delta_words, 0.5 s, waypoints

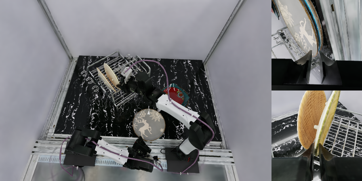R -91 706 459, -84 23 49, 50 -2 87, 6. L 36 936 207, 41 64 65, -36 76 -54, 15. Camera 994, 1 86 51, 100 -1 0

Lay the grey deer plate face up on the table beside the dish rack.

R down 4 away 2 cw 1 tipright 1 open 16 L right 6 down 9 away 11 tipaway 0 close 1
